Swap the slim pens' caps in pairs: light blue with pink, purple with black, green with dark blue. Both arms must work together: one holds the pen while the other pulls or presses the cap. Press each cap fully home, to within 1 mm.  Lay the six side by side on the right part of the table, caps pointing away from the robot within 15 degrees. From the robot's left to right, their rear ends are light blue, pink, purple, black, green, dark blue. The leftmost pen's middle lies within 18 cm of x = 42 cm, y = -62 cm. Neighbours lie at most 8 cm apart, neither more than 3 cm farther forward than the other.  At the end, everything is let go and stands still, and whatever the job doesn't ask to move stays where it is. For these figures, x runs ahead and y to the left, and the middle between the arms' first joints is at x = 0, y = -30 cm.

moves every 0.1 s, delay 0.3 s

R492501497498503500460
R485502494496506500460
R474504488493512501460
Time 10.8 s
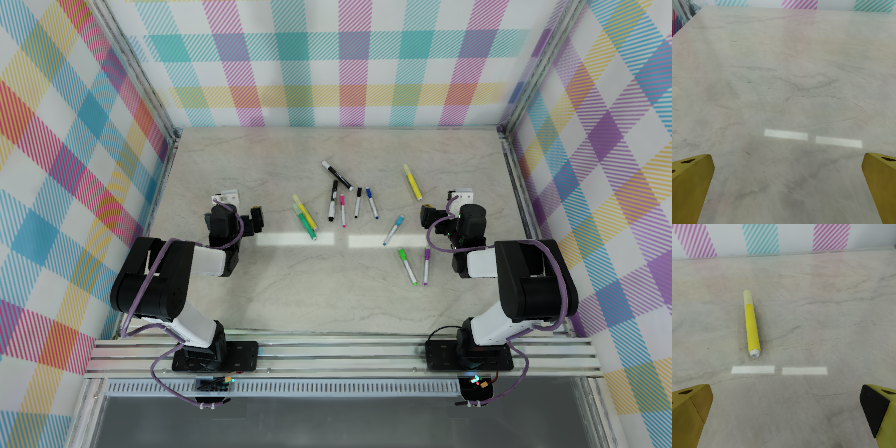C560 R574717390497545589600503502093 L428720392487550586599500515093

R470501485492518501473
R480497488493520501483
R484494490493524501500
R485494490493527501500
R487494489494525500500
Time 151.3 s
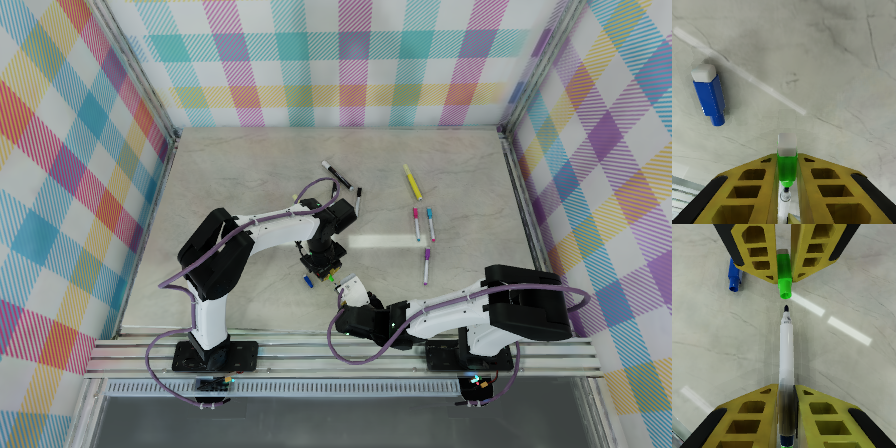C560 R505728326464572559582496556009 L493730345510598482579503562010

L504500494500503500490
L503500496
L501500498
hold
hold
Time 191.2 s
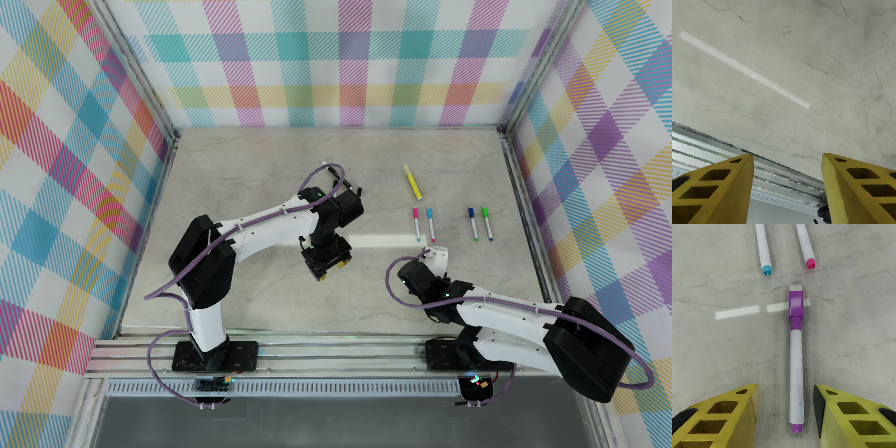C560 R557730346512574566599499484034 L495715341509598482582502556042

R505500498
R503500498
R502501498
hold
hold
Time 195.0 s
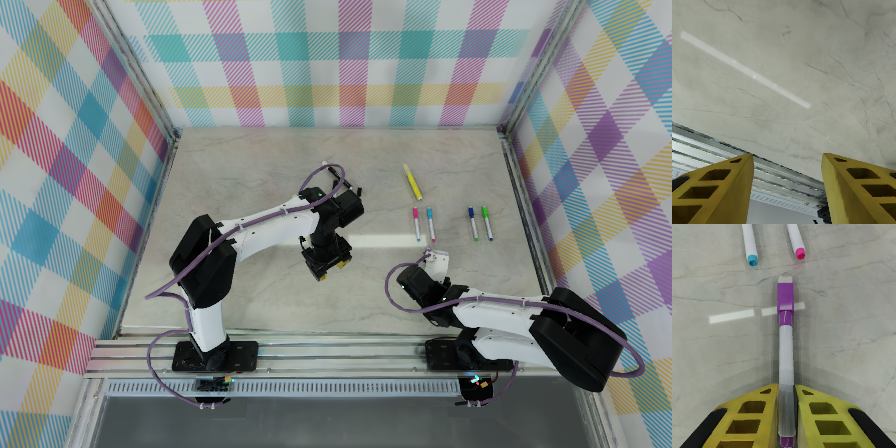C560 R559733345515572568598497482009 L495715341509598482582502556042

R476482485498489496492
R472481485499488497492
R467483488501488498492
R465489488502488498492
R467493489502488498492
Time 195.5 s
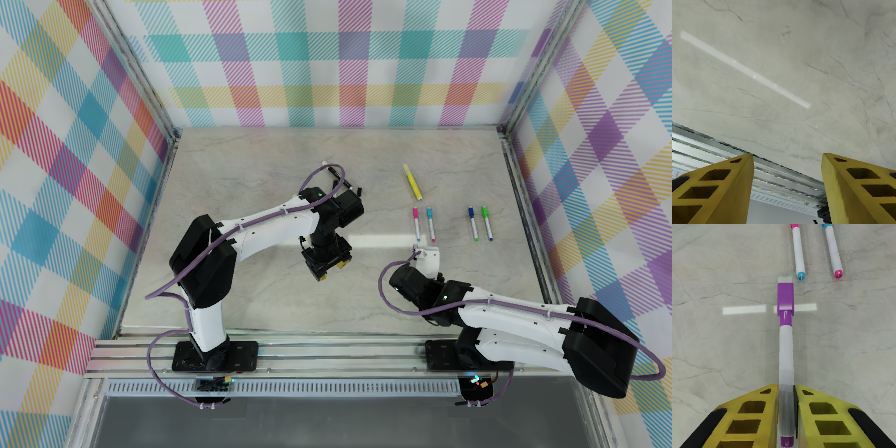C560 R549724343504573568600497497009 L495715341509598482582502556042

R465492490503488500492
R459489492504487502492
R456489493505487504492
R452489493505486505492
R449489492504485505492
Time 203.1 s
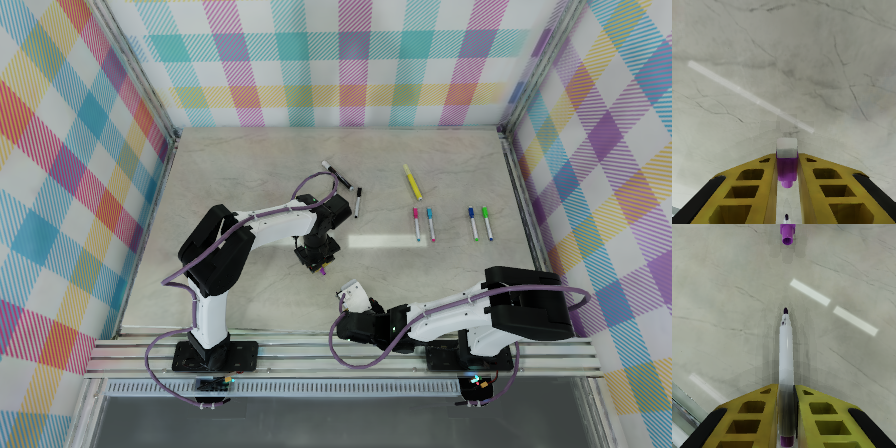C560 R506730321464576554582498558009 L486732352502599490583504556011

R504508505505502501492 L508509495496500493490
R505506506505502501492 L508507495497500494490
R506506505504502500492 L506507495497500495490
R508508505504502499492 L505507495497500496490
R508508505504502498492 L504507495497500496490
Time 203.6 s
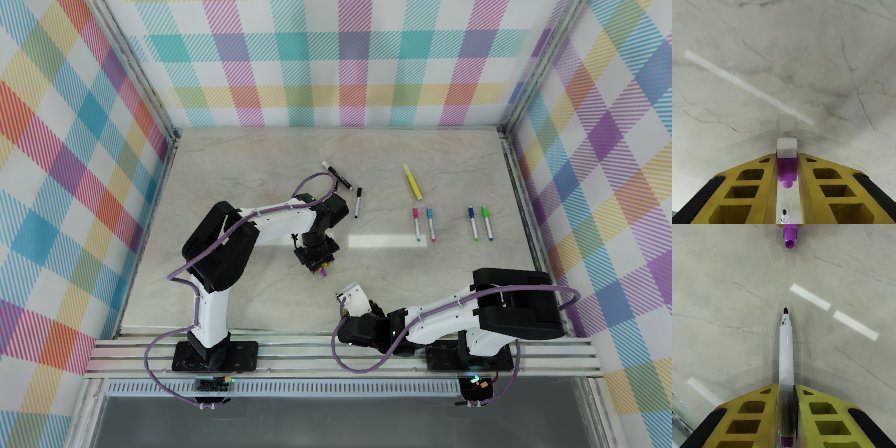C560 R505733321462574555582499558009 L487734352505599485583504556011

R507507504503501498492 L503506495497500497490
R503503503 L502505496
R502501501 L502503498
hold
hold
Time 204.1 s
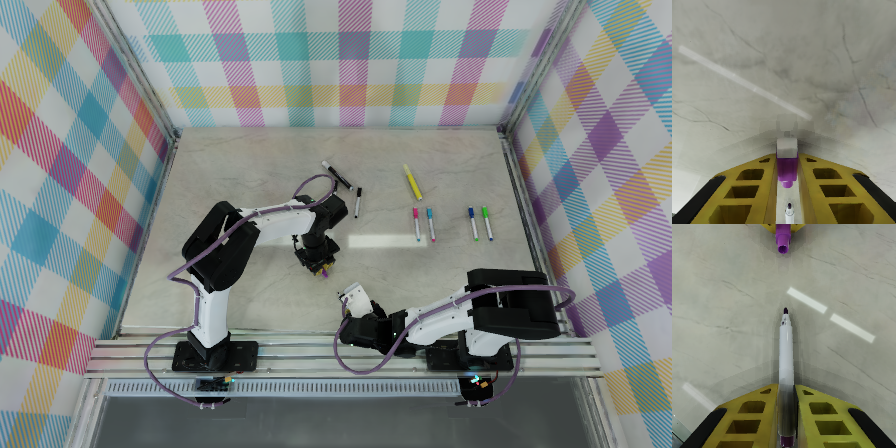C560 R507734322463573558583497556009 L488736351508598483583503556011

hold
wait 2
R500500500500500499526 L499500500500500501527
R500500500500500499526 L499500500500500501527
R500500500500500499520 L499500500500500501520
hold
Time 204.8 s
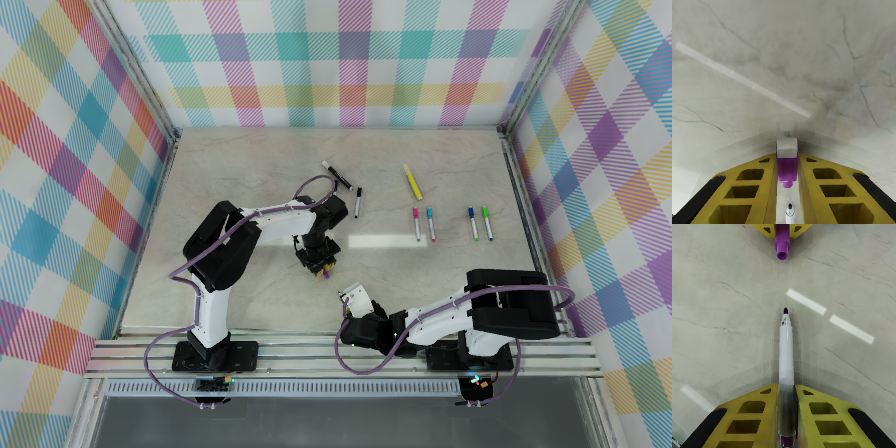C560 R507734323463572559583497556011 L489736351510598482583502556014

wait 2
R500493500 L499491500
R500486500 L499483500
R500473508500502500500 L496473500
R499461516500504501500 L495464502
R499459528500508502500 L490460504502500499506
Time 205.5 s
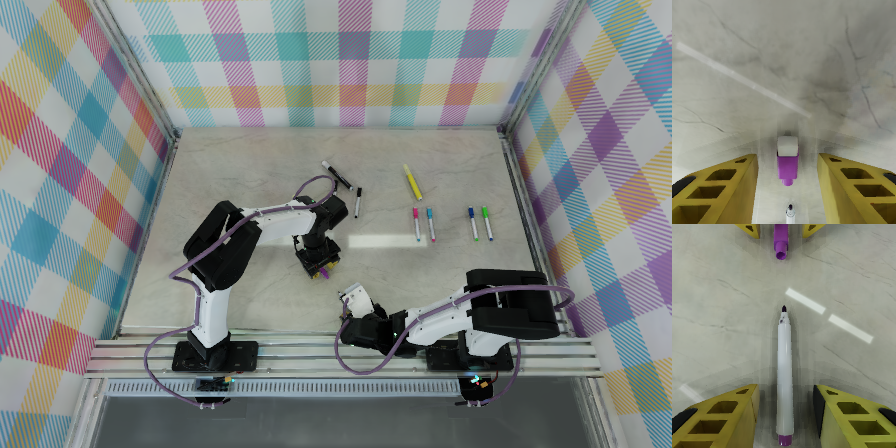C560 R508735323464573559583496556034 L488736350509598481583503556037

R504466537500510501500 L486457504503500498506
R508475537499510498500 L484457504503500498500
R508484538498510498500 L484459504503500498500
R503486539498510500500 L484460504503501498500
R501491539498509501500 L484462503503501498500
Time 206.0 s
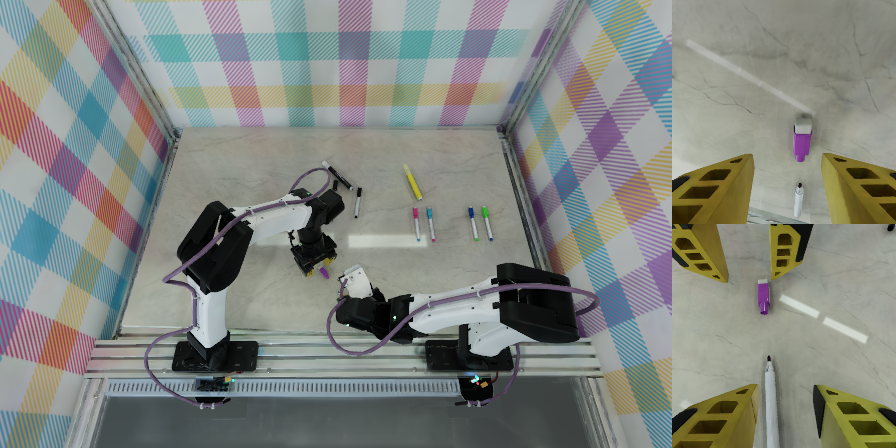C560 R507723332469571563588496548034 L485730350508598479583505556042

R501498539497509501500 L484461503503501498500
R500500540497509501500 L484461502503501498500
R498498542497510503500 L484461502503501499500
R495496544498510504500 L484463501503501499500
R495496544498510505500 L485464501503501499500
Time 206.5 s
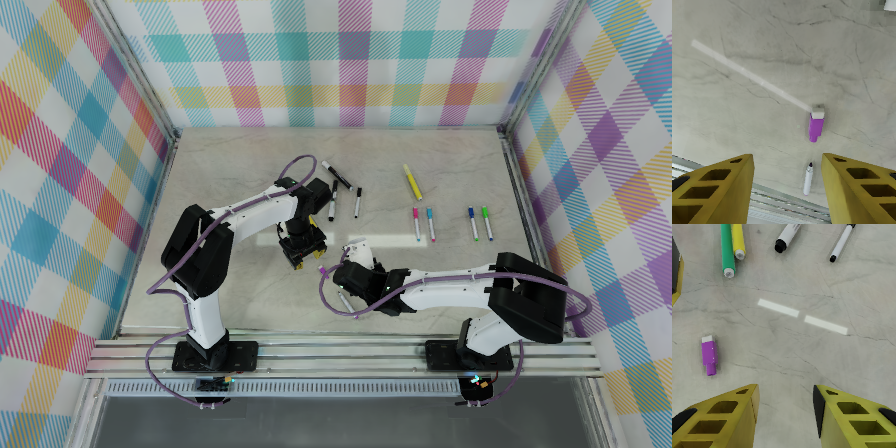C560 R511720349483571568594493532034 L479721352508598479582505557042

R496497544499510505500 L485466500503501499500
R497497545499510505500 L489472500503501499500
R497497546499510505500 L493477500504501499500
R497497546499511505500 L496481500504501499500
R498498546499511504500 L497482501504500498500
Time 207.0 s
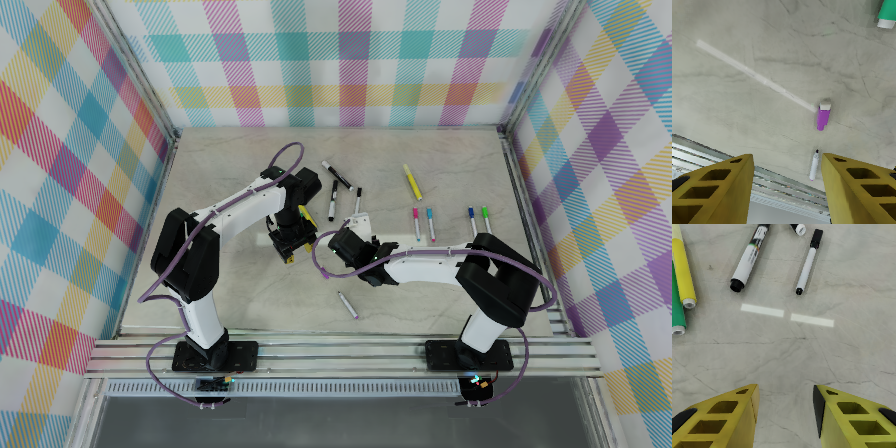C560 R513721366495572569598492515034 L474714352508597479582505556042

R500500544498511503500 L498482501504500498500
R503501542498512503500 L498482501504500498500
R504501528498509503500 L498484501504500498500
R505506523498509503500 L499490501
R505511519498508502500 L499497501
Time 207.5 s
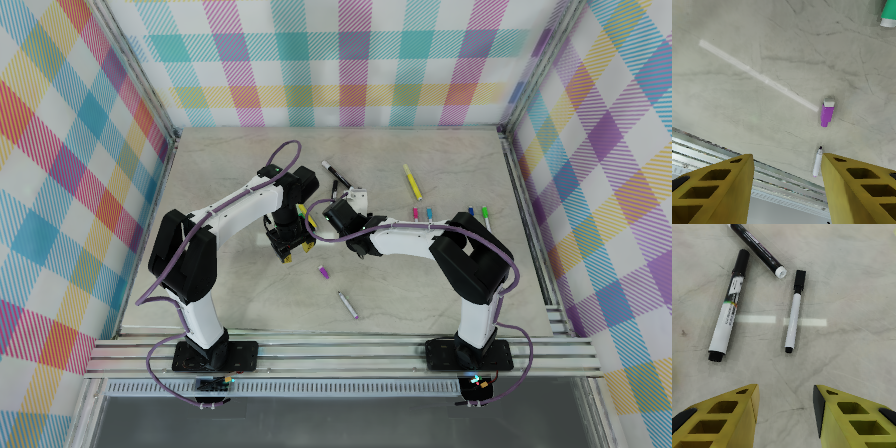C560 R512721385504571570600493501034 L473712352508597479583505556042

R504513521499508502500
R505512520499508502500 L499502501
R505507518500508503500 L500502501
R504504516501507503500 L500502501
R504504513501506503500 L500502501
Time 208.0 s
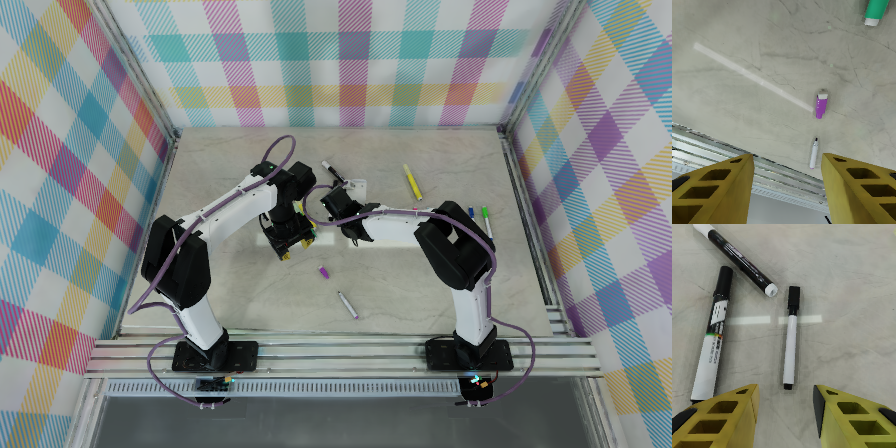C560 R512725393509572568600493494034 L473708352510598482583502556042

R504506511501505503500 L500502501
R503506511501505503500 L500502501
R502505512502505503500 L500502501
R501502513502505504500
R501499513503505504500
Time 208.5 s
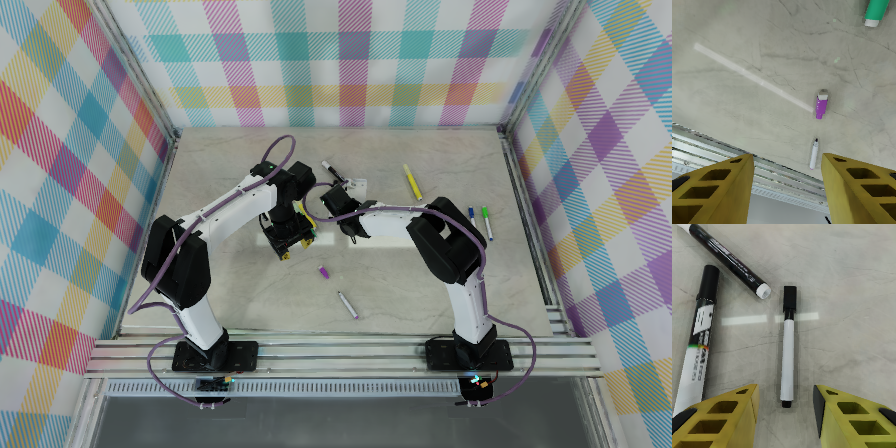C560 R513728396512573567599492490034 L473708352510598482583502556042

R501496512503504505500
R500495511503504505500
R500495511503504505500
R500495511503504505500
R499495511503504505500
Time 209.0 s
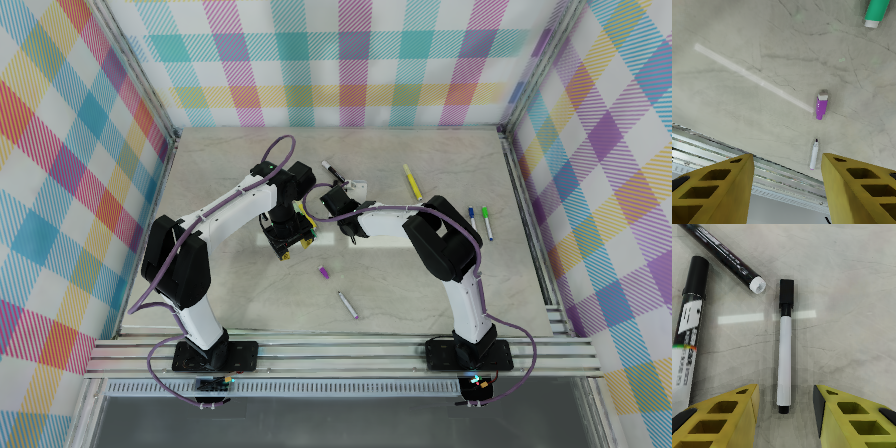C560 R514731396514574566599491489034 L473708352510598482583502556042

R499496509503503504500
R499497506502502503500
R499499502
hold
hold
hold
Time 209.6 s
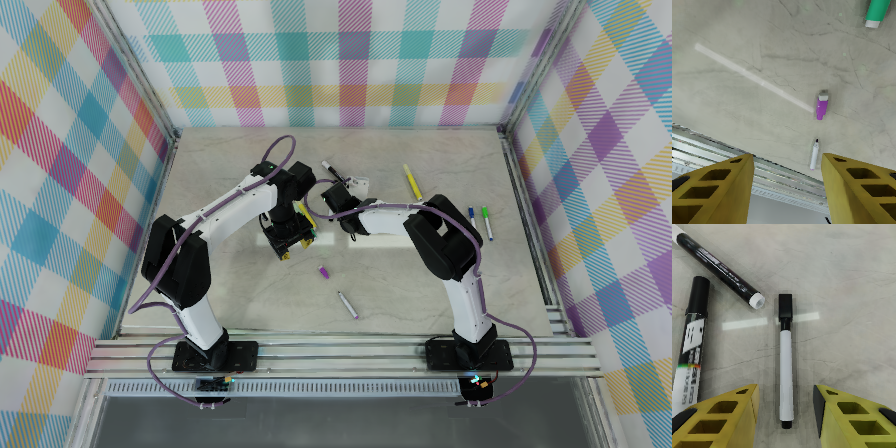C560 R514729399513573568599495486034 L473708352510598482583502556042

R500504501
R500508501
R501510501
R501510500
R501510500
R501511499
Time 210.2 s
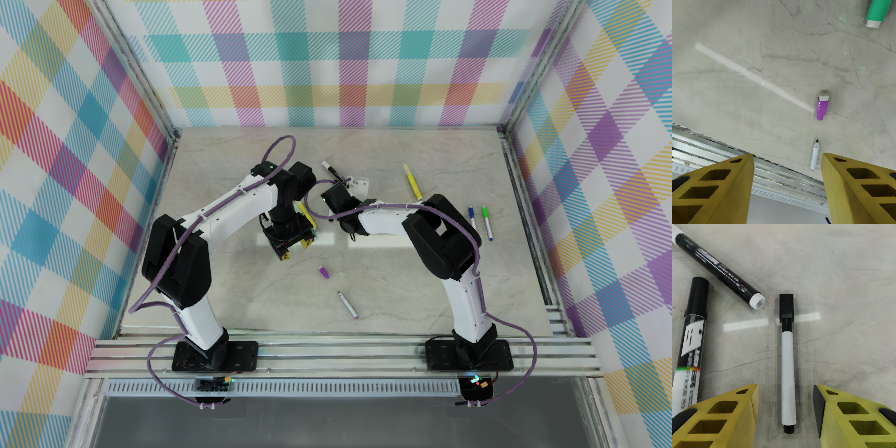C560 R513731399513572568599496485034 L473708352510598481583503556042

R502511498
R503509497
R503506496
R503506495
R503506495
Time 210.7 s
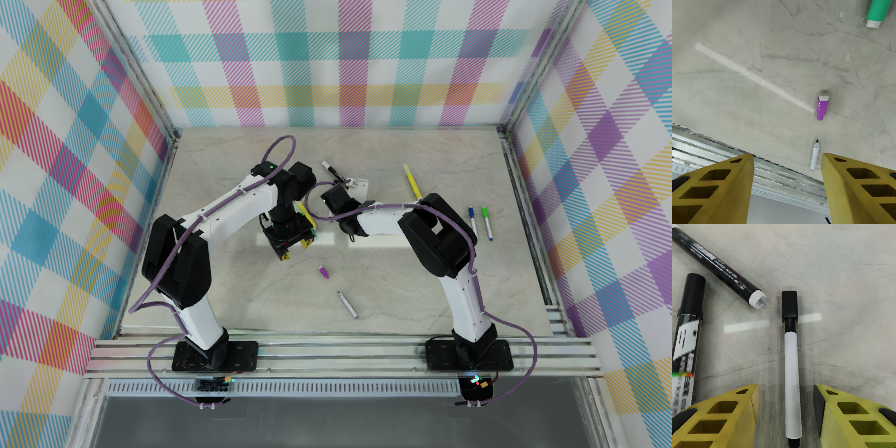C560 R513733401512572568599497485034 L473708352510598481583503556042

R504506495
R504506495
R503506495
R502504496
R501502498
R501501498
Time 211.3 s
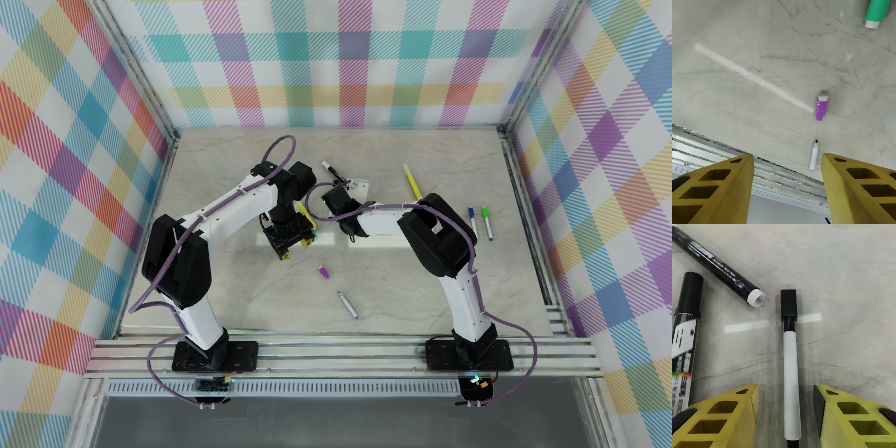C560 R513734400513572568599497485034 L473708352510598482583502556042

R500501499
hold
hold
hold
R499499500500500500466
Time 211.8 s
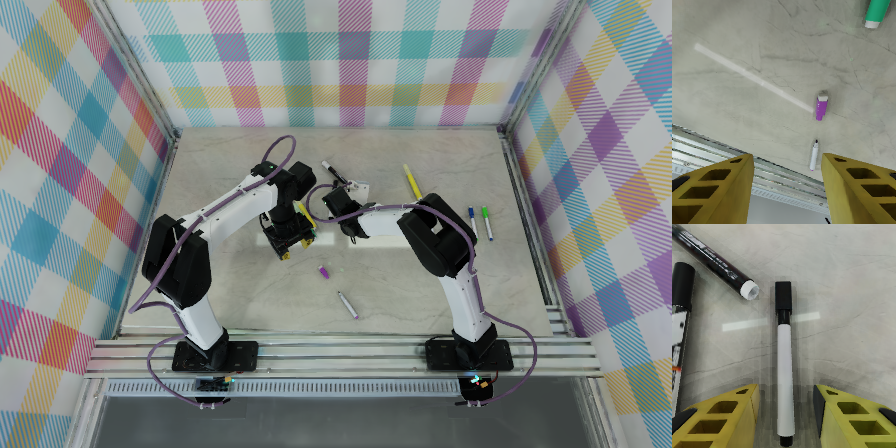C560 R514735400513572568599496485034 L473708352510598482583502556042

R499499500500500500466
R499499500500500500487
R499499500500500500492
R499499500500500500492
R499499500500500500492
R499491500
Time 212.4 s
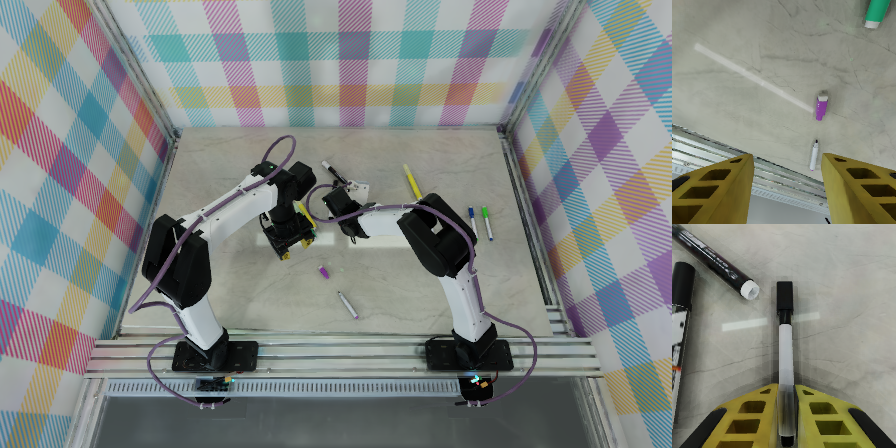C560 R514735400513572568599496485009 L473708352510598482583502556042

R499484500
R499469496500499500492
R498456492500498500492
R498456492
R494453483502494502492
R491457473502491502492
R490461461501487501492
R489471452499485500492
R490481450499484500492
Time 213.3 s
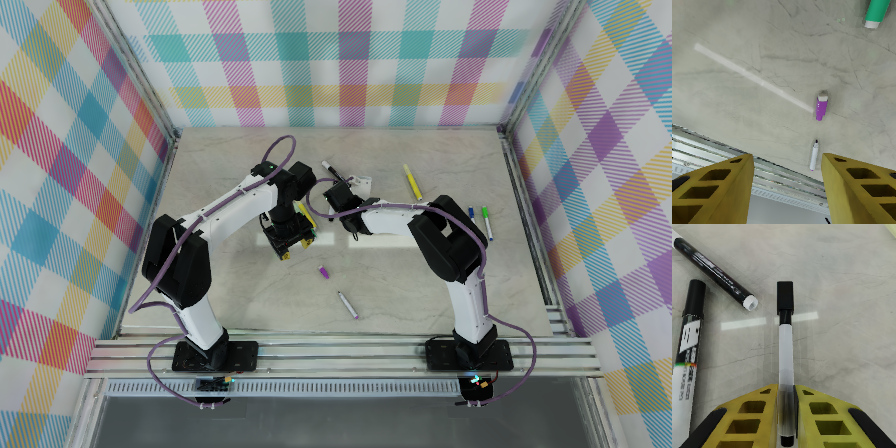C560 R515726397513572568599495486009 L473708352510598482583502556042

R491487449499484500492
R493490464499488501492
R490488467501488503492
R488488465501488504492
R487490455501485504492
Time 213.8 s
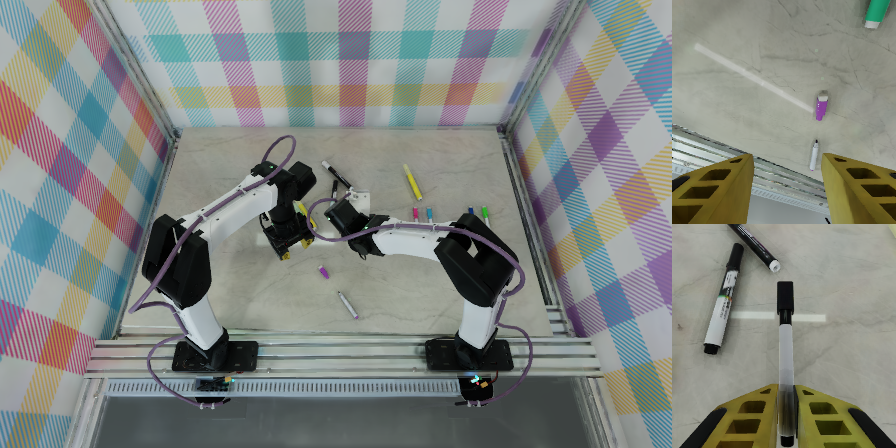C560 R513720380503573568600493504009 L473708352510598482583502556042

R486488465502488505492
R487488467502488506492
R487489465502488506492
R486490457502486505492
R486489466502488506492
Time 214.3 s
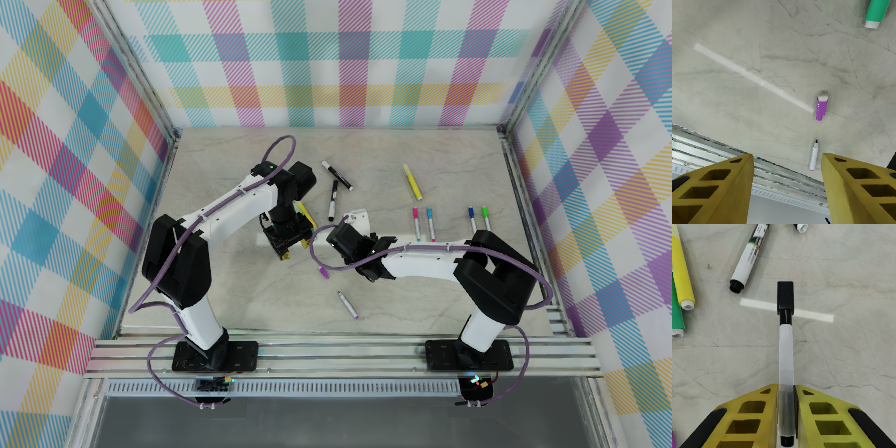C560 R512720365494574567598492518009 L473708352510598482583502556042

R487489467502488506492 L504501497
R489491464502488506492 L509502495
R488492456501486505492 L513503493
R489491465501489505492 L512503493
R491493468501490505492 L519505489
